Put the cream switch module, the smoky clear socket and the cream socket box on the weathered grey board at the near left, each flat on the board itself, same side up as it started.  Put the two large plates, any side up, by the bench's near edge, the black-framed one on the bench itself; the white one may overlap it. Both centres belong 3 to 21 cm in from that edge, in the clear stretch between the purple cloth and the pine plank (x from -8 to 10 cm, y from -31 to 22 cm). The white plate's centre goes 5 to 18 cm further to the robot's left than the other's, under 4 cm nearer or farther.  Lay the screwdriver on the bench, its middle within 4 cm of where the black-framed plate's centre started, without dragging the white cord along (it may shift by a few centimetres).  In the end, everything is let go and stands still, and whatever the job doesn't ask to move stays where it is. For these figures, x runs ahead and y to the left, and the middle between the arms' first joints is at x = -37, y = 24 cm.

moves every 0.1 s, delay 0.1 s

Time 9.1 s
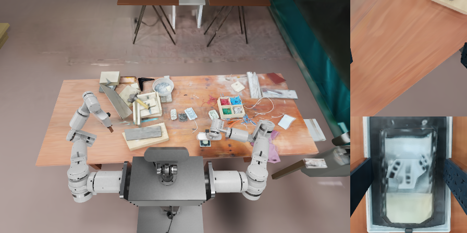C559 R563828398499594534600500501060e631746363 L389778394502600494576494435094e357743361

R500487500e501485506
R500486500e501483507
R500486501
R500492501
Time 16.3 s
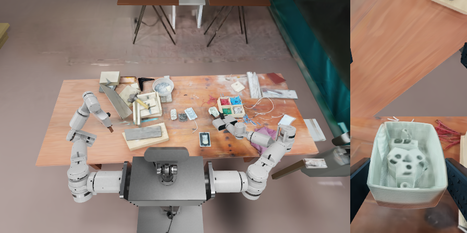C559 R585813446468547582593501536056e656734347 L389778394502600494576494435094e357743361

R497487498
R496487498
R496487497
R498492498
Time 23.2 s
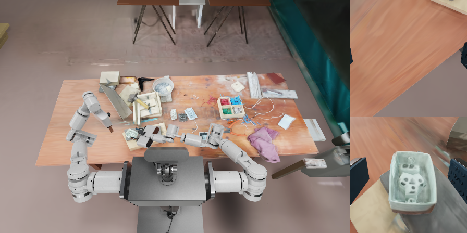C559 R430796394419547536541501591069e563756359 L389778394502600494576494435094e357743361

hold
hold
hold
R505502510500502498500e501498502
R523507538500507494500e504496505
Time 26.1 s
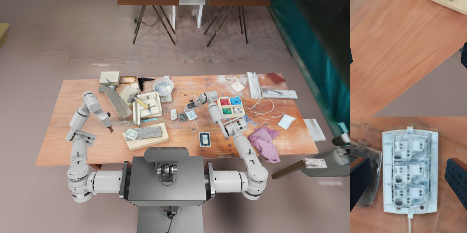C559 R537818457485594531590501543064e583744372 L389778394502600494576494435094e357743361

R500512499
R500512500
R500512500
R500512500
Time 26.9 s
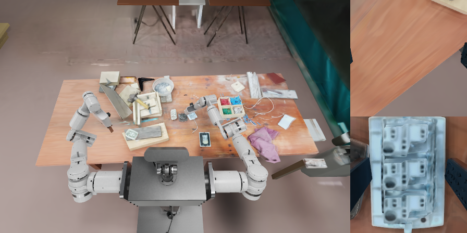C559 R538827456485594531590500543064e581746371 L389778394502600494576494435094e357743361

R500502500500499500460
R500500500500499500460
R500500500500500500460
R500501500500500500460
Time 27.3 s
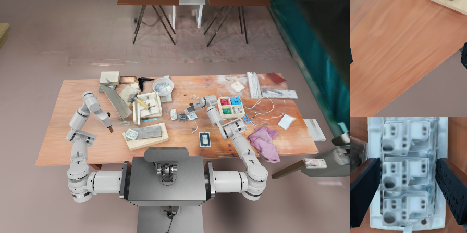C559 R538828456485594531590500544046e581747371 L389778394502600494576494435094e357743361

R500500500500500500460
R500500500500500500460
R500497500
R500494500
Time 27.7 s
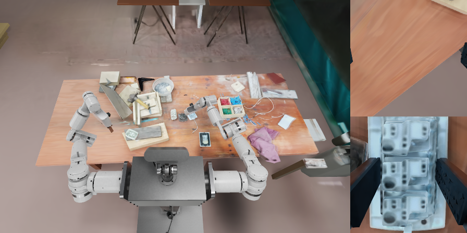C559 R537828456485594531590500544046e581747371 L389778394502600494576494435094e357743361

R500491500
R501489499
R501488499
R501488499
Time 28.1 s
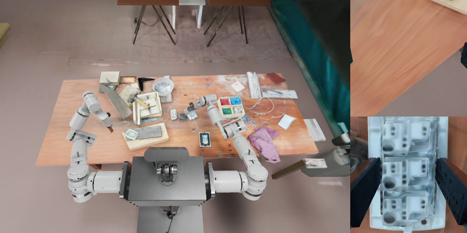C559 R537824456485594530590500544046e582747371 L389778394502600494576494435094e357743361

R501488498
R501488498
R501493499
R500498500
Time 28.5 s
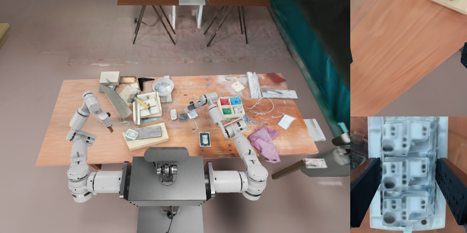C559 R537819455485594530590500544046e584747372 L389778394502600494576494435094e357743361

hold
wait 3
R500500499500501500490e500500500
R500498497500503500490e502502499
R499496495500504500490e504504499
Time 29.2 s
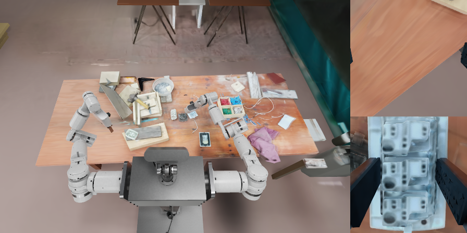C559 R537819455485594531590500543046e584747371 L389778394502600494576494435094e357743361

R499496492500506500490e506506498
R498495487501507500490e509509496
R496496481501508500490e511511495
R496498475500509499490e511511495
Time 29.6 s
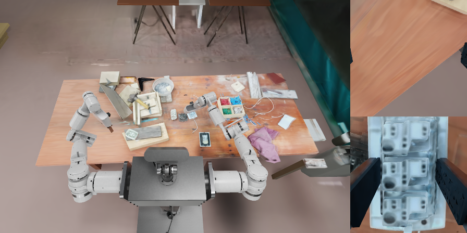C559 R536816451488594533594500534046e587750371 L389778394502600494576494435094e357743361

R495499471500508499490e511511494
R495501465501508500490e514513493
R496504459500509500490e515513493
R498507454500508500490e514512493
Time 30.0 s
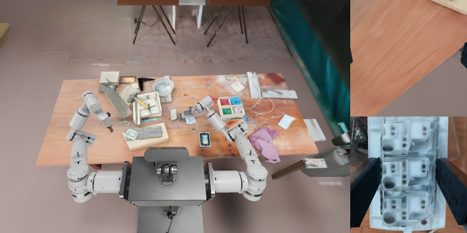C559 R534815438493593535598500520046e592755368 L389778394502600494576494435094e357743361

R498507452500507500490e514512492
R501509451499507499490e512510493
R503509451499506500490e512509493
R505508454499505500490e512509493
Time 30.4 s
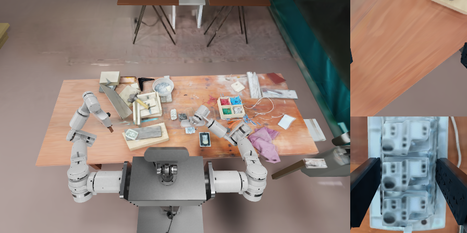C559 R534818417496593535600501509046e598759365 L389778394502600494576494435094e357743361

R507508459499505500490e510507494
R506506466499504500490e508505495
R505505474e505504496
R503503485500501500490e503502498
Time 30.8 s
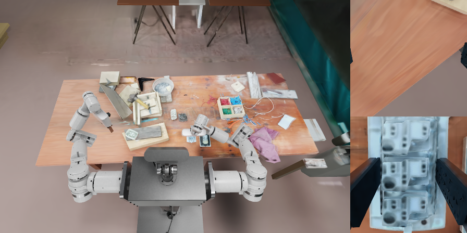C559 R536821401498594534600501502046e602762363 L389778394502600494576494435094e357743361

R502501494e501501499
hold
hold
hold
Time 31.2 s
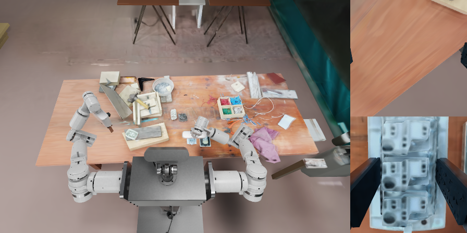C559 R537821399499594534600501502046e603763362 L389778394502600494576494435094e357743361

hold
R500506500
R500512500
R500511500
R500509499
R500506500
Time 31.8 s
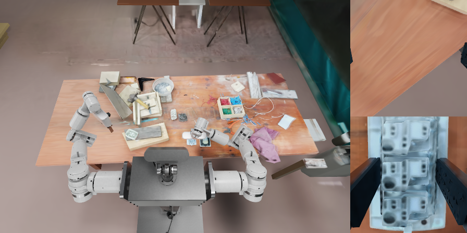C559 R537825398499594534600501501046e603764361 L389778394502600494576494435094e357743361

R500504500
R500502500500500500514
R500501500500500500514
R500500500500500500511
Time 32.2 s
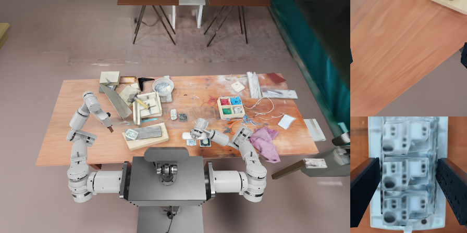C559 R537827398499594534600501501053e603765361 L389778394502600494576494435094e357743361

Re500496503
hold
hold
R500497499
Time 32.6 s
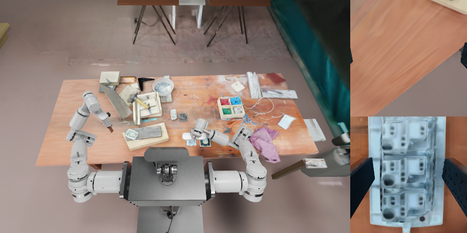C559 R537827398499594534600501501059e603764361 L389778394502600494576494435094e357743361

R500494500
R500491500
R500488500
R500486500
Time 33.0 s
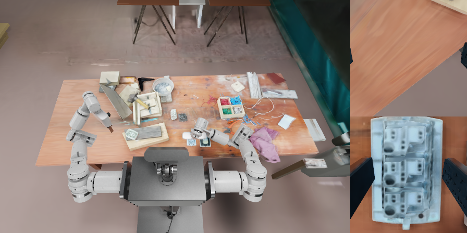C559 R537824398499594534600501501059e603763362 L389778394502600494576494435094e357743361

R500486500
R500487500
R500487500e500487509
R500492500e500489507
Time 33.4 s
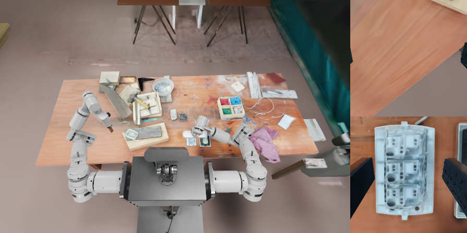C559 R537819398499594534600501501059e603761364 L389778394502600494576494435094e357743361

R500498501
hold
hold
R507499508500504500500e501498501
R526497532501514500500e507497501
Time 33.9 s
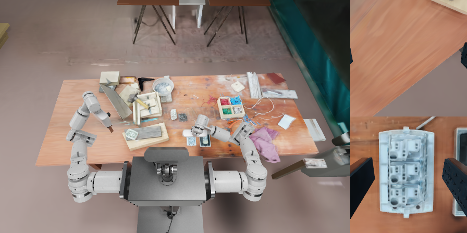C559 R537817399499594534600501500059e604758365 L389778394502600494576494435094e357743361

R554494559503527500500e514497500
R583493572503537500500e521495500
R608493570502542499500e525493500
R625492557502544499500e527492499
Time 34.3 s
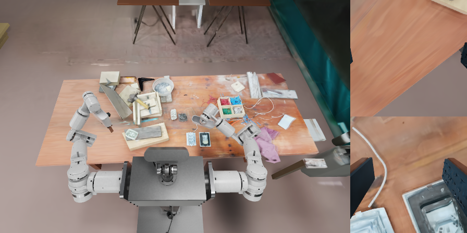C559 R565815424515593534591501458059e610757365 L389778394502600494576494435094e357743361

R629493537501543500500e529491498
R615497515499537500500e525491498
R592497503499529500500e520492498
R554498498499517500500e512495499
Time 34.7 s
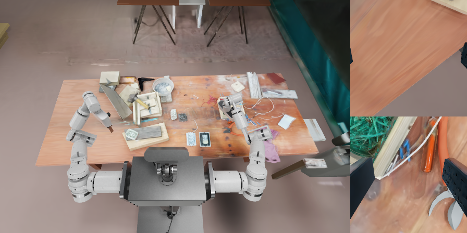C559 R615812438532593520552501415059e620753365 L389778394502600494576494435094e357743361

R520499499500506500500e504497500
R503500501
hold
hold
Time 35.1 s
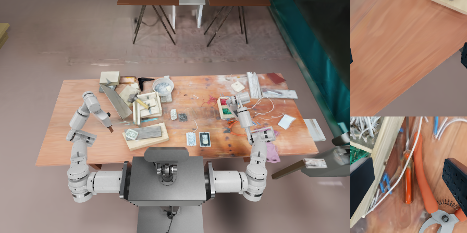C559 R625812438534593516543500410059e623753364 L389778394502600494576494435094e357743361

hold
R496499499500500500465
R492499497500500500465
R489501496500500500475
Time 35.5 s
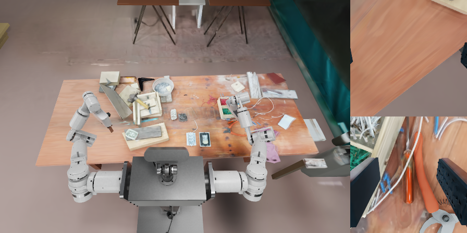C559 R624812438534593516543500410042e623753364 L389778394502600494576494435094e357743361

R487502496500500500489
R488504496
R488505496
R490508496500499500500
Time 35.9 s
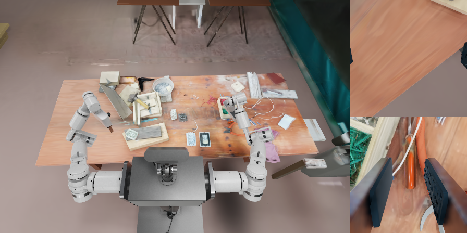C559 R619813436534593516543501410027e621754364 L389778394502600494576494435094e357743361

R492510497
R495513498
R497513499
R498514499
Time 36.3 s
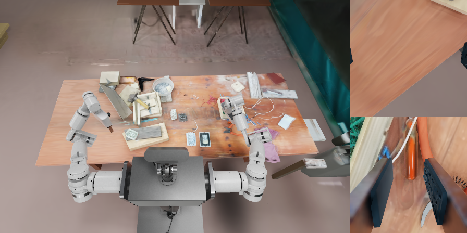C559 R616818435533593517544500410026e620757363 L389778394502600494576494435094e357743361

R499514499500499500500
R499514500
R499514500
R499514500
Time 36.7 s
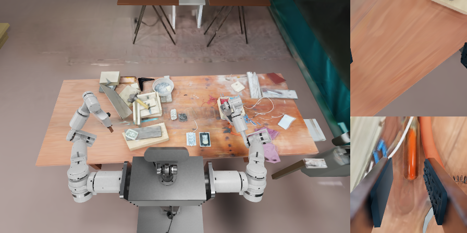C559 R616823434533593517544500410026e619759361 L389778394502600494576494435094e357743361

R500514500
R500511500
R500509500
R500506500
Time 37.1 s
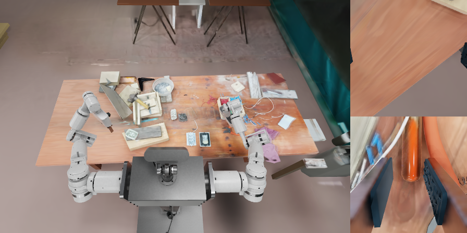C559 R616829434533593517544500410026e619761360 L389778394502600494576494435094e357743361

R500504500
R500502500500500500474
R500501500500500500474
R500500500500500500485
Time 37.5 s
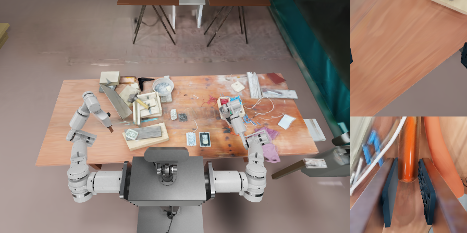C559 R616830434533593517544500410016e618762360 L389778394502600494576494435094e357743361

R499500500500500500485
R500500500500500500485
R497499499500500501490
R495497498499500502490
R491496496499500503490
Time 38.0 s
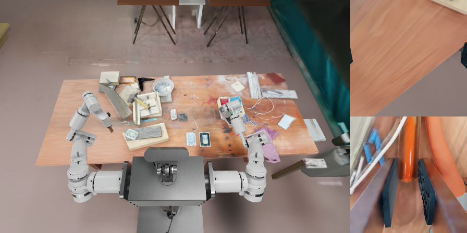C559 R615830434533593517545500410016e618762360 L389778394502600494576494435094e357743361

R489495495498500503490
R489495495498500503490
R488495494498500504490
R488496494499499503490
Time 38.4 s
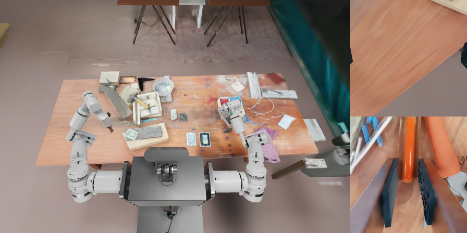C559 R611829431529595514544500410016e618762360 L389778394502600494576494435094e357743361

R488497494
R488499494
R487500494
R488500494
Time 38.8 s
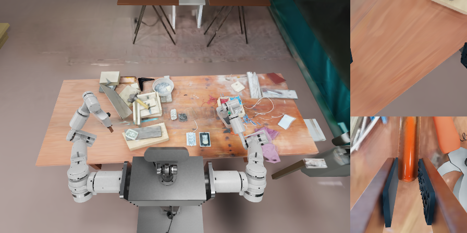C559 R606827429526595514545501411016e617762360 L389778394502600494576494435094e357743361

R488499494
R488499494
R488500494
R488500494
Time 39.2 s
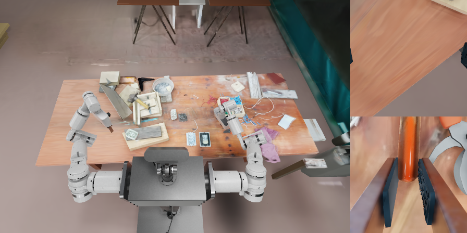C559 R600827427526596514545501411016e615764360 L389778394502600494576494435094e357743361

R487500494
R487500494
R488499494
R488498494
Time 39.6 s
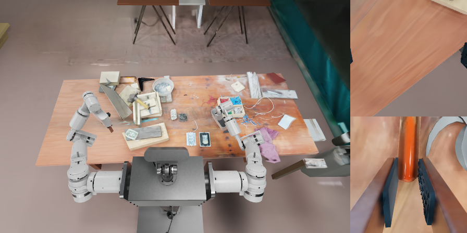C559 R595827424526596514545501411016e612765360 L389778394502600494576494435094e357743361

R488498494
R492498497
R494497497
R493496496
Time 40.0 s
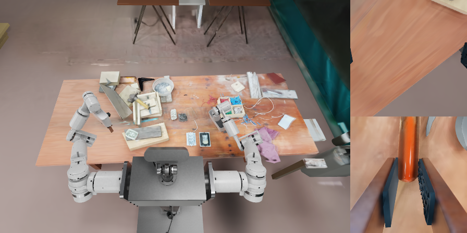C559 R591826422526596514545500411016e610765360 L389778394502600494576494435094e357743361

R493496497
R492495497
R490493495
R490491495501500498490
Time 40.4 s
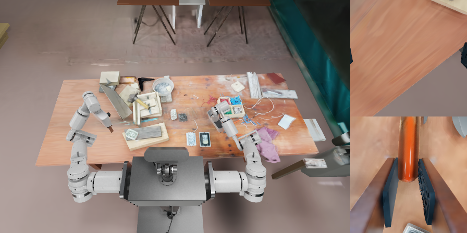C559 R588824420526596513545500411016e609766360 L389778394502600494576494435094e357743361

R491491496502500496490
R491491496502500495490
R491491496502500495490
R494494498502500497490
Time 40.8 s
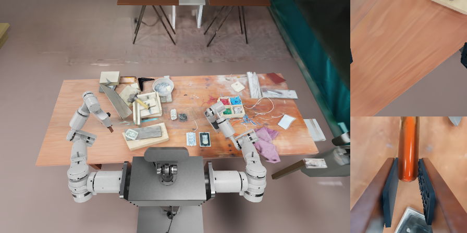C559 R584821418532594515545500411016e605765361 L389778394502600494576494435094e357743361

R498499499
hold
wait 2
R495501503500497500490e499497502
R481503511499490501490e496491507
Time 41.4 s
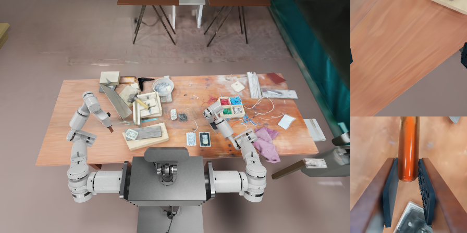C559 R583820418533593517545500411016e603764362 L389778394502600494576494435094e357743361

R466506519499483501490e492483513
R457508523499479501490e490476516
R457508524499478501490e489472517
R462507526500479500490e489470516
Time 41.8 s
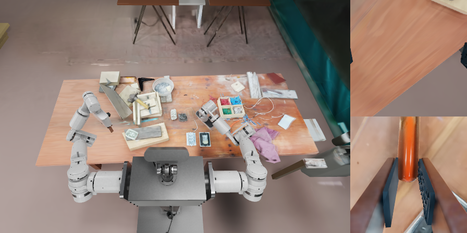C559 R568823425527594523567499425016e600757366 L389778394502600494576494435094e357743361

R473505524502483500490e490472514
R482501521502488500490e493476510
R491499514501493499490e494485506
R496499506e496494503
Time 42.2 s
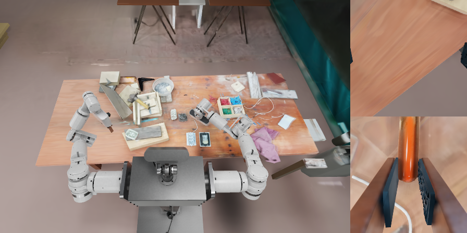C559 R558825434521593530581500442016e597747372 L389778394502600494576494435094e357743361

hold
hold
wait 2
R500505500
R500509500
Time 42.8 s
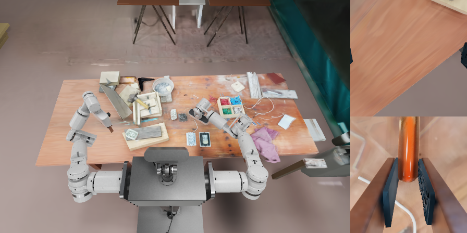C559 R557825435521593531582500443016e596746372 L389778394502600494576494435094e357743361

R500507500
R500507500
R500508500
R500506500
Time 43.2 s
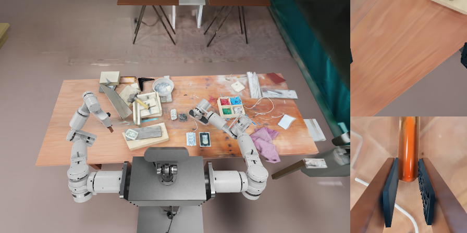C559 R557828436521593531582500443016e595747372 L389778394502600494576494435094e357743361

R500504500
R500502500500500500514
R500501500500500500514
R499500500500500500509
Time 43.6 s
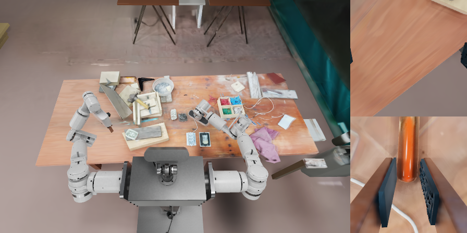C559 R557829436521593531582500443024e595747371 L389778394502600494576494435094e357743361

hold
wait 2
R500497500
R500494500
R500490500500500500537
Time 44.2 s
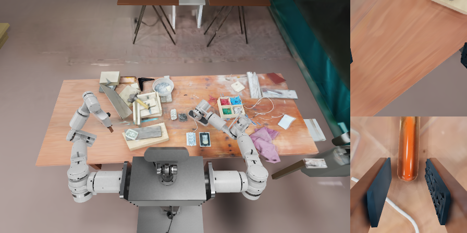C559 R557829435521593531582500443029e595747371 L389778394502600494576494435094e357743361

R500488500500500500537
R500487501500500500527
R500486500500500500514
R500492500
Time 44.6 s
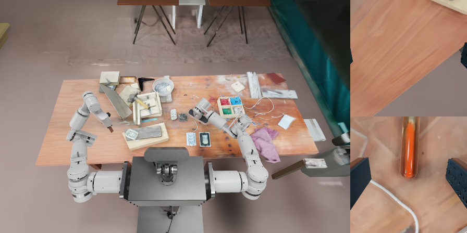C559 R556824435521593531583500444066e595745372 L389778394502600494576494435094e357743361

R500498500
hold
hold
R493499505503494499500e499503499
R471496516511479497500e497509496
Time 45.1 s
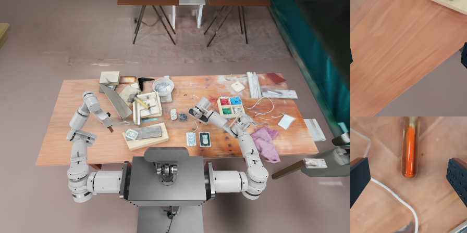C559 R556822436520593532584501445066e595745372 L389778394502600494576494435094e357743361

R443489524519464495500e494516493
R422481519523457494500e492520491
R421476507522462495500e492517491
R443481498515474497500e495512494
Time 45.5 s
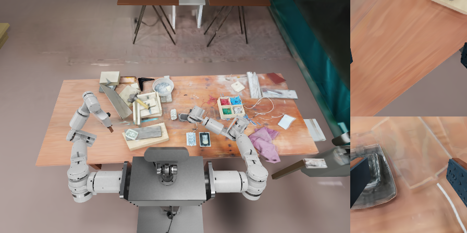C559 R531816444502578562600502494066e594750370 L389778394502600494576494435094e357743361

R477492498506490499500e499505497
R496499499
hold
hold
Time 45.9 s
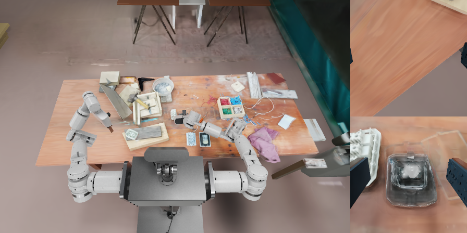C559 R520813443492572569599500511066e592753368 L389778394502600494576494435094e357743361

hold
R500503502
R500507503
R499509504
R499510504500501500500
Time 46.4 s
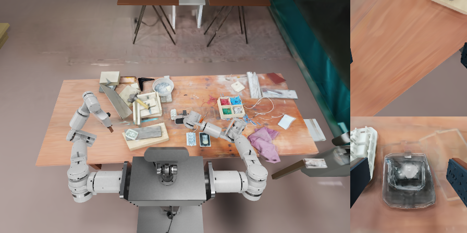C559 R521815444493572569599500510066e592754368 L389778394502600494576494435094e357743361

R500510504
R499510504
R499511504500501500500
R500510504
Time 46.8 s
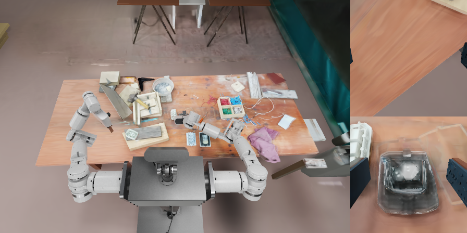C559 R521819446494572569600500509066e590755367 L389778394502600494576494435094e357743361

R499510504
R499510504500501500500
R499510504
R500510504
